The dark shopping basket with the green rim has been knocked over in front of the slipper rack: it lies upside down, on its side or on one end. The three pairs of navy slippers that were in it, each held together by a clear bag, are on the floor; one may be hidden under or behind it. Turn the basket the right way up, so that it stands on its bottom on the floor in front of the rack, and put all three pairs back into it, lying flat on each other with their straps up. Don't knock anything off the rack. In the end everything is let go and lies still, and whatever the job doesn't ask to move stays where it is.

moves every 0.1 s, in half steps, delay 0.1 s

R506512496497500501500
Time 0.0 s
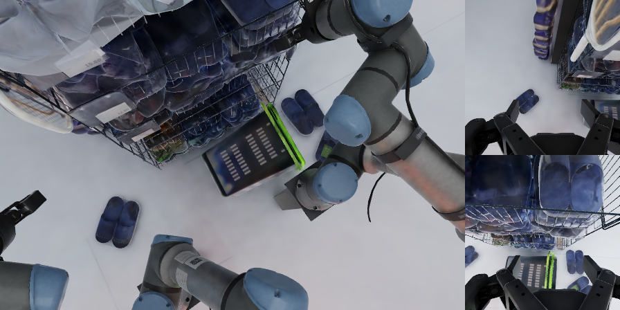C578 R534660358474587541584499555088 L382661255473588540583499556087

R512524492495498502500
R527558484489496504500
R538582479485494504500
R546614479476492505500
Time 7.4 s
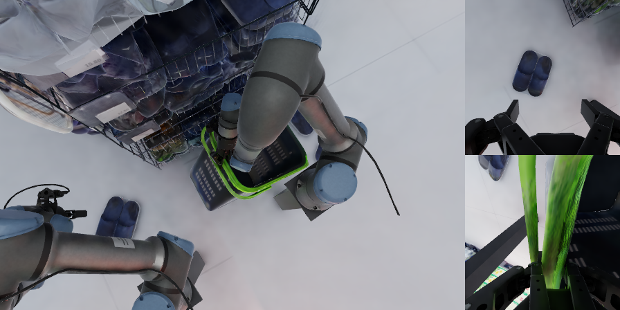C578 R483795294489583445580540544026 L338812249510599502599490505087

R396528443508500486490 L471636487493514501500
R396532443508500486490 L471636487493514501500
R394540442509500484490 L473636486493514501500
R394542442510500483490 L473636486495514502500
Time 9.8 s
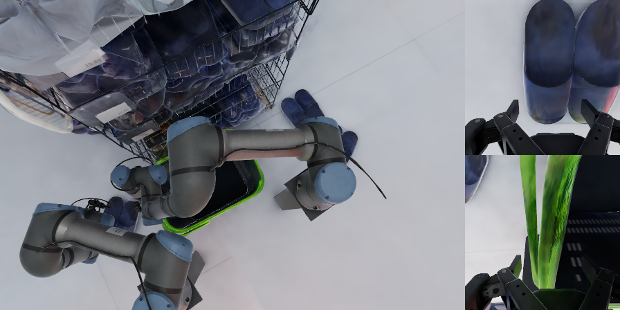C578 R416836258527590466587492548087 L321907239497599487596500473087

hold
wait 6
R499492502498500504500
R500484504
R500464511495500511500
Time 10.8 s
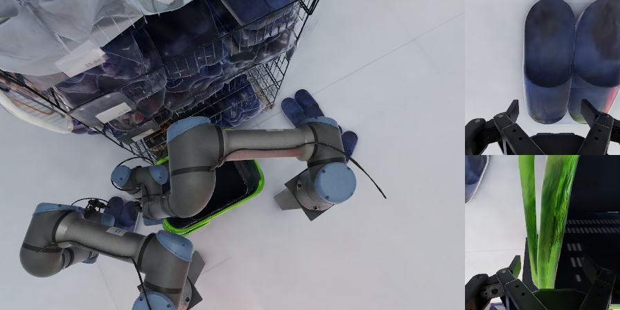C578 R417836258526590465587494548087 L321907239497599487596500473087

R500450515492500514500
R501432522488500521500
R502422525488500523500
R501446518493500516500
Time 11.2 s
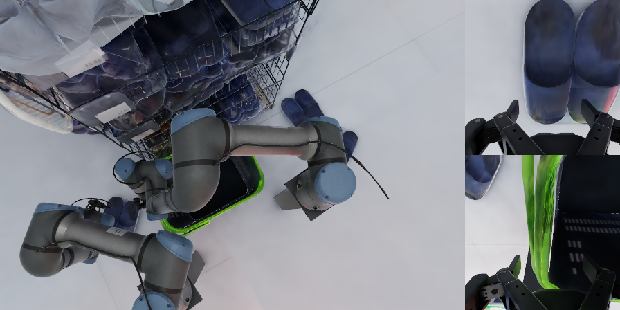C578 R417823262514590459587508548087 L321907239497599487596500473087

R499476508497500507500
hold
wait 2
L504516500
L508534501503502499500
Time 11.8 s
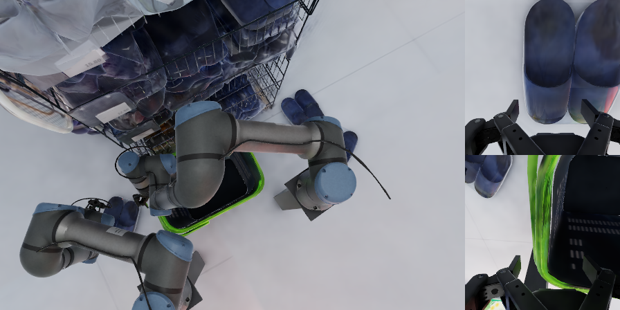C578 R417822262513590458587510548087 L321907239497599487596500473087

L505562498
L501576494
L498566490
L500546491
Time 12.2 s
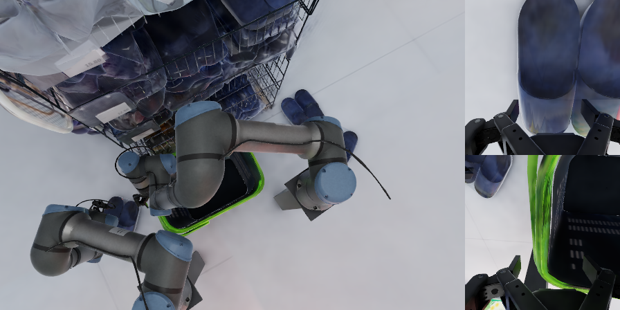C578 R417822262513590458587510548087 L322920238497599488596500472087

L498520495500500500460
L499508497500500500460
L500500500500500500460
L498500499500500500460
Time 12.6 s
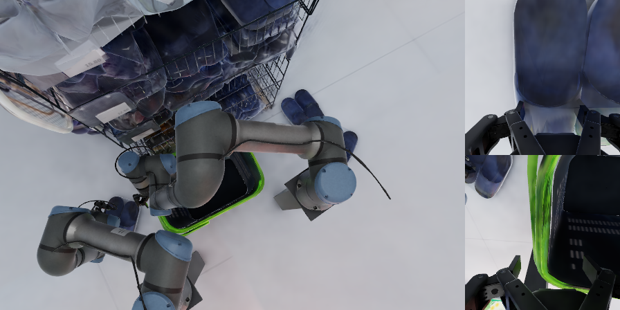C578 R417822262513590458587510548087 L322922238497599488596500472057

L500500500500500500460
L500496500500500500460
L496498500499500502460
L503496499
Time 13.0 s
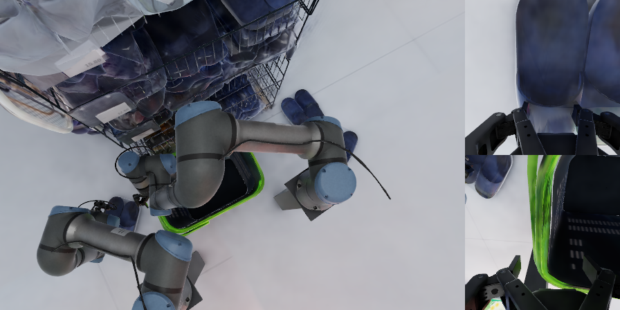C578 R417822262513590458587510548087 L322921238497599488596500471056

L497498501
hold
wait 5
R513498506 L499484502
R526496511 L501472503501502498490
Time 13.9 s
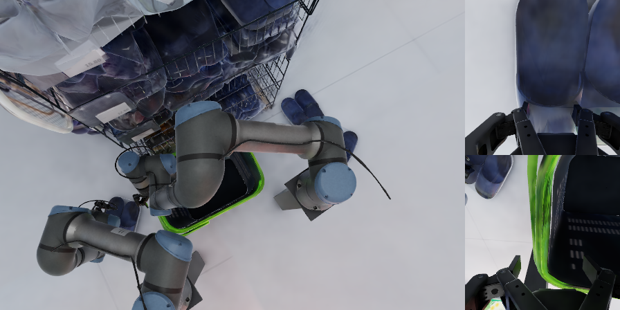C578 R418822262513590458587510548087 L322921238496599488596500471056

R560490527501504498500 L502434505501506498490
R583484539501506498500 L505408509500512500490
R614482555500510496500 L510372511500516500490
R626482560499510497500 L513360515500518500490
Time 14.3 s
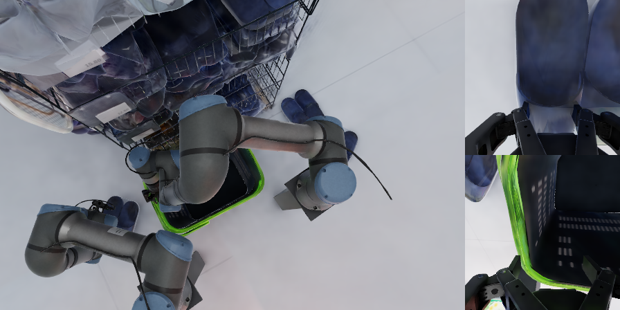C578 R432820269513590458589508545087 L324906239496599488594499466056

R635484566499512497500 L520352515500516500490
R634484568501510498500 L522354519500516500490
R630486573501512498500 L527356518500518500490
R631486574501512498500 L529354519500518500490
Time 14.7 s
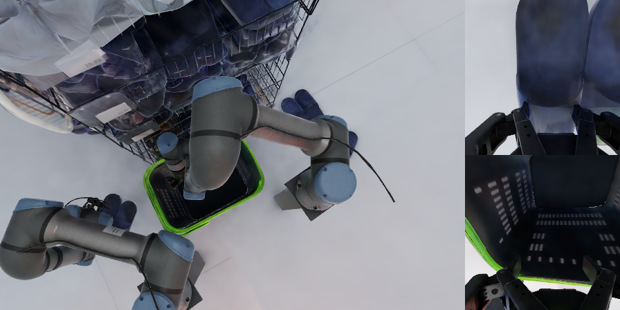C578 R460818283511590457592506538087 L329876243496599488589499455056

R631486575499514497500 L533356519500518500490
R631486575499514497500 L533354519500518500490
R631488575498514499500 L538358519501518498490
R631488574500514500500 L539358520501518498490
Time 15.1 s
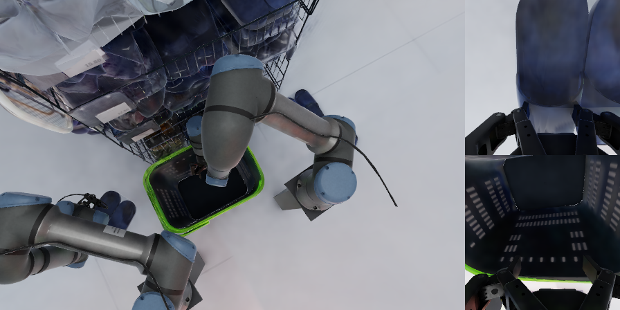C578 R481816296509589456595505531087 L334853245495599489584499446056

R631488574500514500500 L546360520501518498490
R632490572501516498500 L552360521501518498490
R632492572503518499500 L563368526501518498490
R633494570503518499500 L571374527501518498490
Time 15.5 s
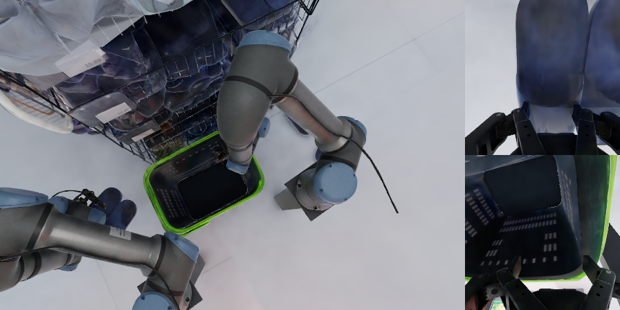C578 R506814309506589456598504521087 L344827249495599490578498437056

R636500569504518502500 L589392535500518500490
R635506566504518502500 L604408542500516500490
R634522562505518498500 L621436552500514500490
R634532562504518495500 L627452554499514502490
